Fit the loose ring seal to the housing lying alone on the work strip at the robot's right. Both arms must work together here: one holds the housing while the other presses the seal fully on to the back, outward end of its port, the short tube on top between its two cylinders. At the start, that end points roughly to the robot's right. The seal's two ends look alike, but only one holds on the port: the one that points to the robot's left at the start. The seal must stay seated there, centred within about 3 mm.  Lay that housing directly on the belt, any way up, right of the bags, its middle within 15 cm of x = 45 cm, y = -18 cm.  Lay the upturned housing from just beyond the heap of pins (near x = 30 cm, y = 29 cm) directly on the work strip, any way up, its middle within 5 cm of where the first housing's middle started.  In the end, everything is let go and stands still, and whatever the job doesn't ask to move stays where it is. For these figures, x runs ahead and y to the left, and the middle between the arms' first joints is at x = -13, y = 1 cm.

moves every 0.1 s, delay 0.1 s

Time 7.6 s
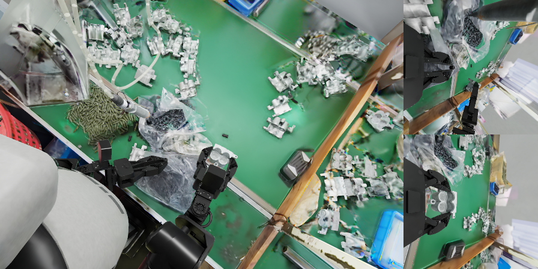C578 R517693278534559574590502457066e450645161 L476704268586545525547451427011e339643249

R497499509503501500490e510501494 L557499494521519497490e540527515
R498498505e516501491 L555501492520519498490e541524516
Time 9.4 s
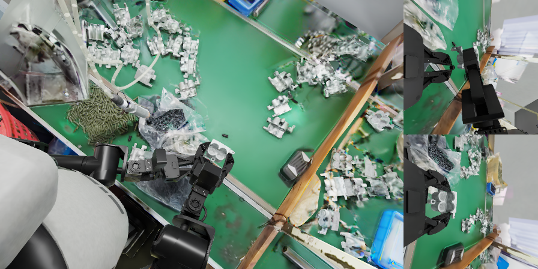C578 R516693280534557575590503456066e461645155 L510705266593535511519479404011e366657260

hold
L500499501
L499498502
L499496503
L500495504
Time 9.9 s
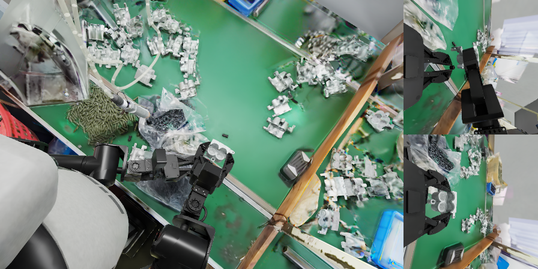C578 R516693280534557575590503456066e461645155 L510704266593535511519479404011e366657260

L501493505
L501492505e500500511
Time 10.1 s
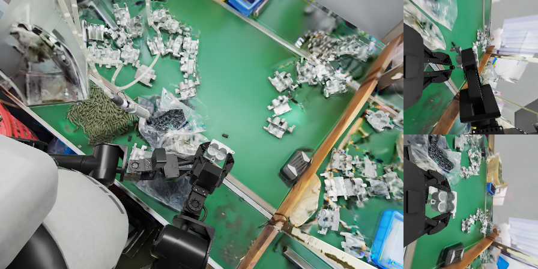C578 R516693280534557575590503456066e461645155 L510703267593535510519479404011e366657261

L501493505e500500511
L502493503
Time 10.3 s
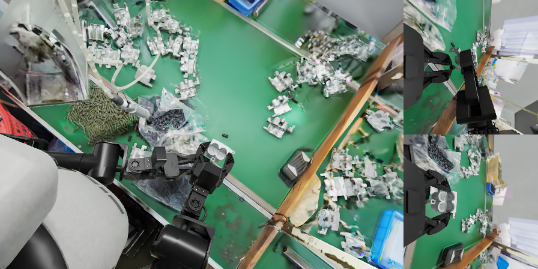C578 R516693280534557575590503456066e461645155 L510703268593536511519479404011e365656263

L502493502
L502493502
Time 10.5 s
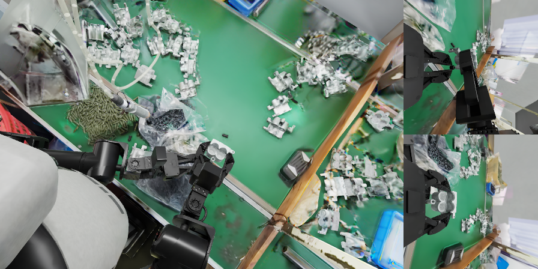C578 R516693280534556575590503456066e461645155 L510702268593536511519479404011e365656264

L502493502
L502493502
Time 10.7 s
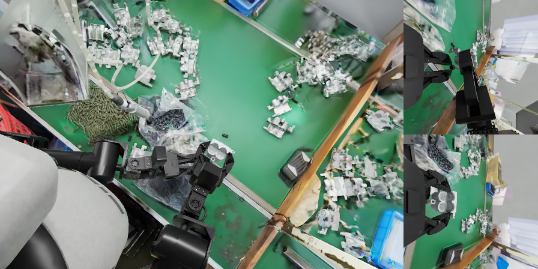C578 R516693280534556575590503456066e461645155 L510702268593536511519479404011e365656264

L502493502
L503493502
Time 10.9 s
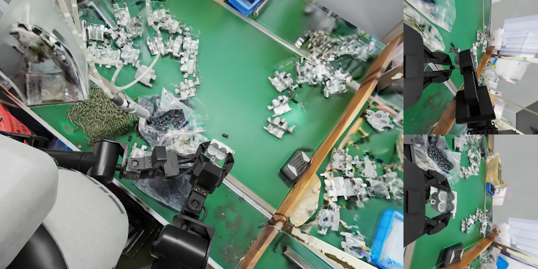C578 R516693280534556575590503456066e461645155 L510702268593536510519479404011e365656264

L503493502
L502494502
L502495501
L502497501
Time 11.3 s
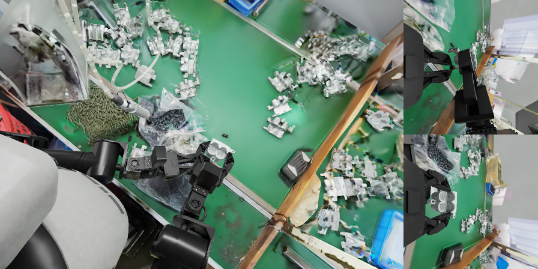C578 R516693280534556575590504456066e461645155 L510701268593535511519479404011e365656264

hold
hold
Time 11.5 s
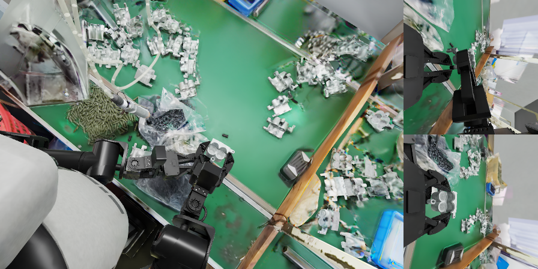C578 R516693280534556575590504456066e461645155 L510701268593535511519479404011e365656264

L500500501500500500514
L500500501500500500511
L500500501500500500509
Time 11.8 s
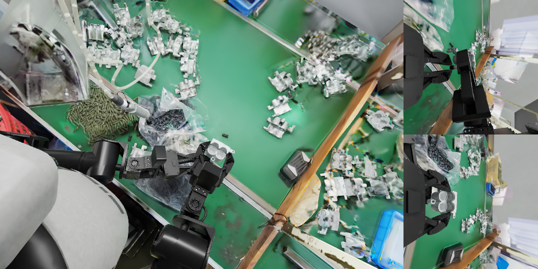C578 R516693280534557575590503456066e461645155 L510700268593535511519479404015e365656264

R499498501 L499502500
R499498501 L499502500
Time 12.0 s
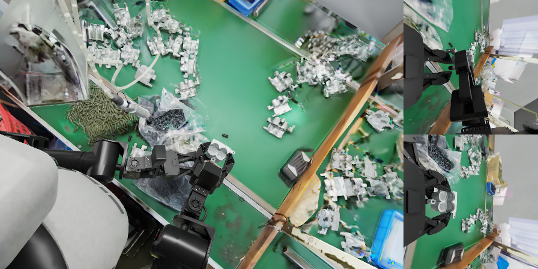C578 R517693280535557575590503456066e461645155 L511700268593535511519479404021e365656264

R499498501
R499499501
R500499501 L496501499
R500498502 L492500498
R503495504e518502498 L481499497
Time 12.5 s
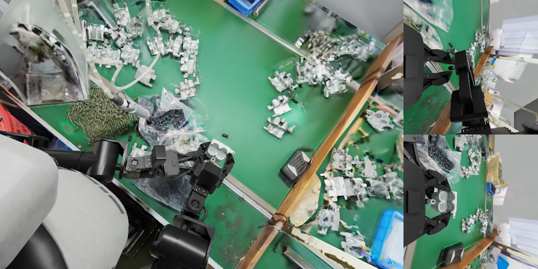C578 R516693280534557575590503456066e463646155 L510700268593535511519479404021e364656264

R507491506500499500490e525504500 L472498497500499501500
R514490509496495498490 L459500500498496503500
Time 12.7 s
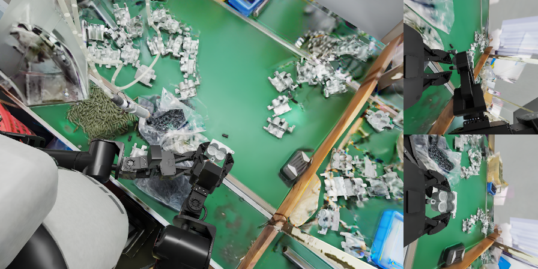C578 R516693280533558574590504456066e465646155 L506699268593534511519479404021e361655264

R518490511493492497490 L451500503496495504500
R521495513488487495490 L442501510495492505500
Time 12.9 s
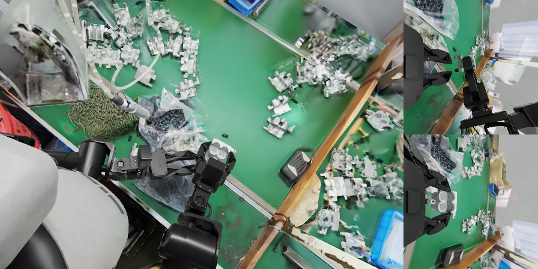C578 R518694281530562572592501461066e472648157 L498698269592536514523478405021e354653264

R521502513484483494490 L438502517494489507500
R521505513483481493490 L435503517493488508500
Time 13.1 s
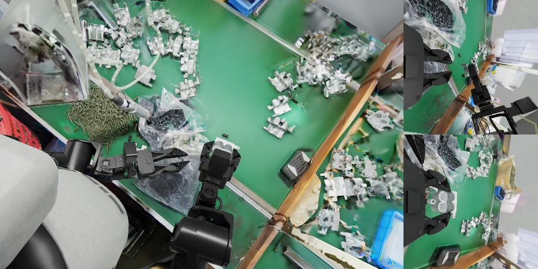C578 R522696282522572566596493474066e487650164 L484698273589541521533475409021e343646263

R520508512482480493490 L435501519493488507500e454464490
R520510512481480493490 L435502519493487507500e458462487
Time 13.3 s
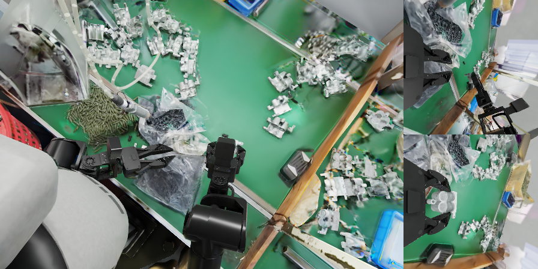C578 R524699283516580558599487490066e502649172 L471697278585546526542472414021e334640262

R520511512480480493490 L434503520494485508500
R520511511480480493490 L434502519496481508500
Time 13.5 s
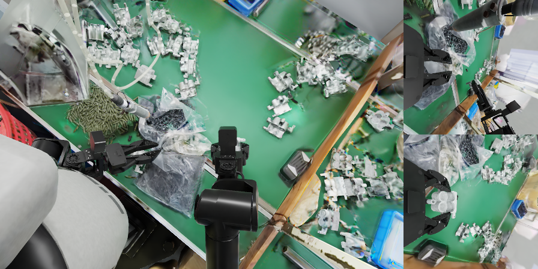C578 R527702284511587548598483507066e516644181 L458697283579551534553471420021e326632259

R521512510480480493490 L434502519497478508500
R522512509480480493490 L436503518498476509500
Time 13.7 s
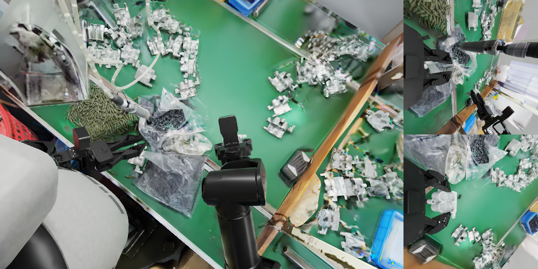C578 R529705285509592539596482520066e525639189 L448697287573554543563472428021e322627257

R522512509479480493490 L438503521499475510500e489474466
R523511509480480493490 L447504528498478511540e494482472
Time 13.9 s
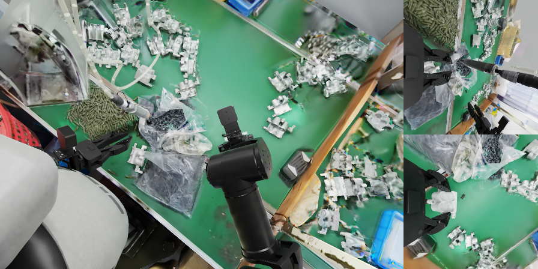C578 R533709286507597522590485540066e535628202 L432697292557559557580477444021e319621251

R524511510480480492490 L451505537497481514540
R523513508480480492490 L460504548497485516540
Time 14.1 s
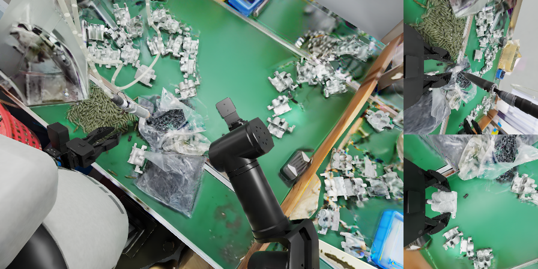C578 R536712287508599509583488555066e538620214 L421699299541566563589485457049e318619248

R523513508480480492490 L467504554497488517533e507514509
R523516508483484493490e485480550 L475502560497491516521e513525515
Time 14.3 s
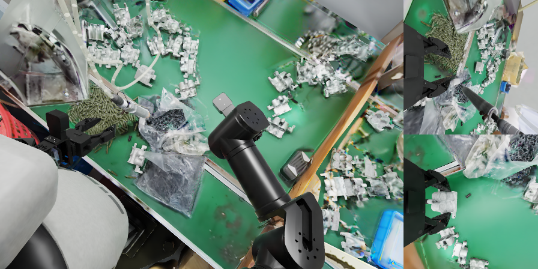C578 R539716289512599496573494568066e537614225 L413701309527573562594495466069e319621250

R520519509487487494490 L478502561496491515512
R516522507492493496490 L494502558495496511500
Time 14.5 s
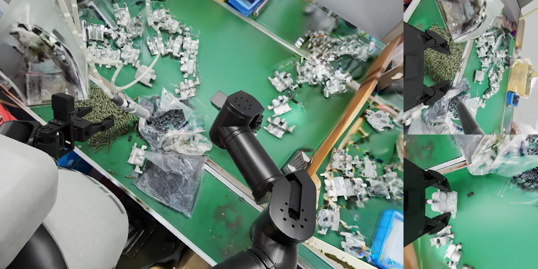C578 R542720291516598487566499575066e533612233 L408702319514579560596505472081e323627255

R512524506496497498490 L508504554493501507500
R506521504 L523505550491506503500
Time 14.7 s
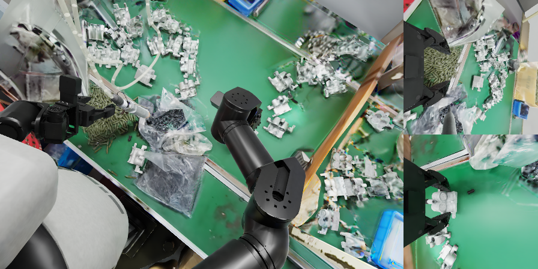C578 R544725292518597485564500577066e530614237 L409704328510584554595507471082e327633264

R503517502 L534506547489509500500
R502510503 L539507545488511499500
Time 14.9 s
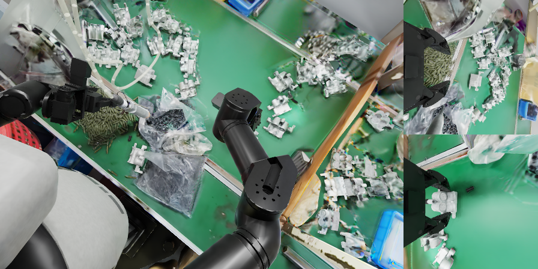C578 R545729292518597484564501577066e527616238 L416706337514588545593503464082e333637276

R501505502 L540508543487512499500
R501501503 L536508537488511499500e543504555
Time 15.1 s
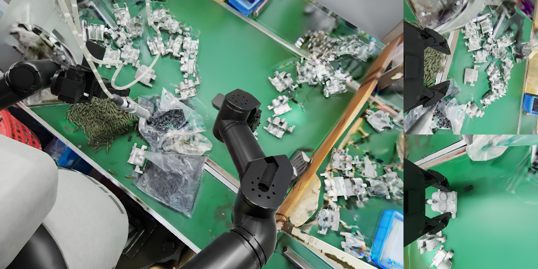C578 R545730292517597484564501577066e526617238 L425708344519592534590498456082e341639289

R501500503 L531507534489509500500e543500547
R501500503 L523506521491506500500
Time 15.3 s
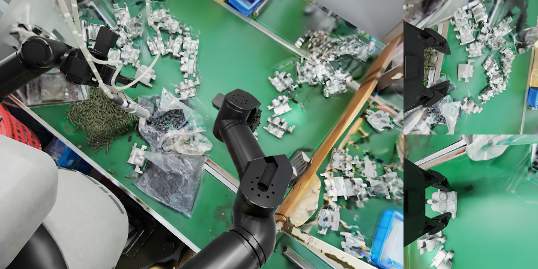C578 R545730292517597484564501577066e526617238 L430709350521594528587495451082e347639296

R501500503 L514504514495503500500
R501500503 L506504503497502500500
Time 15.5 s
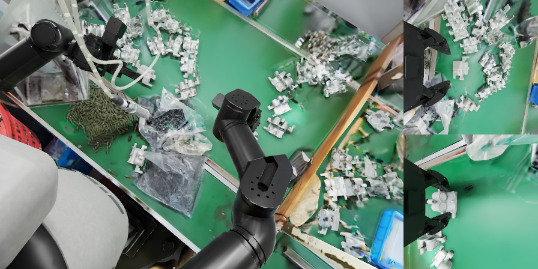C578 R545730292517597484564501577066e526617238 L435709355523595522585492448082e353639303

R501500503 L501503499
R501500503 L499503497
